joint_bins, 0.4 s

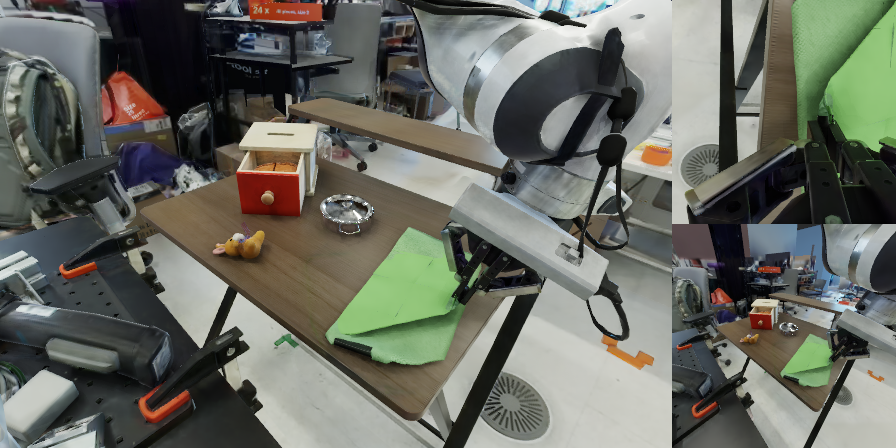R joints -30 56 9 -80 5 128 -41, 641 -222 39, -6 25 -97, -22 94 26, 9. Camera 255 -371 377, 59 61 -54, 73 -68 3

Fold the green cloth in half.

127 128 128 129 128 127 128 104
